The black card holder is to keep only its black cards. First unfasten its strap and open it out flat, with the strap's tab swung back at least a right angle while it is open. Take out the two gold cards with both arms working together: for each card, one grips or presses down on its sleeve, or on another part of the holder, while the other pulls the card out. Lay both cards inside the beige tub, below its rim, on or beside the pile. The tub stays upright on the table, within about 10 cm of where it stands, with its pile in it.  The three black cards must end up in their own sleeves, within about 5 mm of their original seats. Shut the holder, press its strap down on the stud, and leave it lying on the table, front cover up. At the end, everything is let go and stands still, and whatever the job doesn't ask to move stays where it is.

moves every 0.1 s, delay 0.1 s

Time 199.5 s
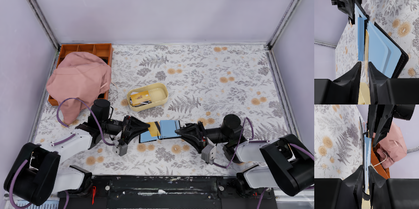C560 R514703334401503488492409541008 L490706342598516486479584450012

R499496496503498501492 L504497494498505499489
R499496496503497501492 L504496494499505498494
R499497495502497501492 L504495495500505498500
R499497495502497501492 L505495495500505498500
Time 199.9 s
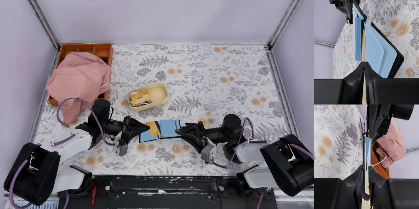C560 R514703334401503489493409540008 L489706342598516486479583448002

R499497495502497501492 L505495495500505498500
R499497495503497501492 L504495495500505498500
R499497495503497501492 L504495495500505498500
R499496495503496500492 L505494495500506499500
R499496496503495498492 L505493495500507500500
R499495496503495497492 L505493496499507502500
R499495496503494497492 L506491496499508502500
R498496495503493497492 L506492496498508503500
R498498494503492496492 L505493494497508503500
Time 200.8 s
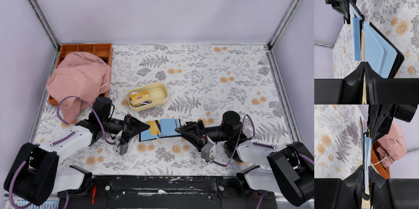C560 R514702335401506489490409540008 L490705343597520485475583450002

R498498493503492496492 L506494493496509503500
R498497492503492496492 L506493492496509502500
R498497491503491497492 L507492491496509502500
R498497490502491497492 L507491491497509501500
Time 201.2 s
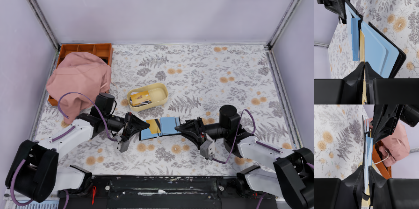C560 R513702337401511487484409539009 L490706344595526483469581449002

R498497489502491497492 L507491490497509500499
R498497488502491497491 L508491490498509498499
R499498488502491497491 L508490490498508496499
R498497489502492498491 L508489491498507495499
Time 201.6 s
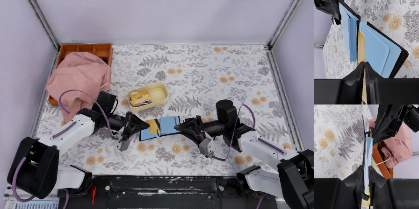C560 R513701337403517484478410538009 L489706344593530481464578449003

R498497489501492498491 L508489492499507495499
R498498490501492498491 L508488492499507495499
R498498490501493499491 L508488493499507495499
R498499490501494500491 L508488494499506495498
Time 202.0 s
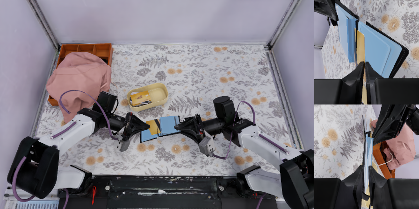C560 R513700337404521481473411537009 L489706343593530480464578448003

R498499490501494502491 L508487494500506494498
R498499490501495502491 L507487495500506494498
R497498491500495503491 L507486497500506494498
R497498492500495503491 L507486497501505494498
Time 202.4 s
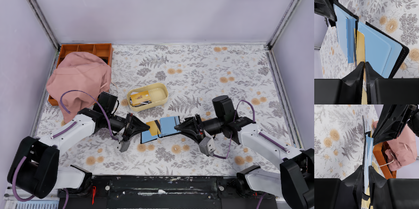C560 R513701337405523480471411536009 L490707342593531479463577448003

R497498492501495503491 L507486497501505494498
R497498492501495503491 L506486497501505493498
R497498492501496503491 L506485497501505493498
R497498492501496503491 L506485497502505493498
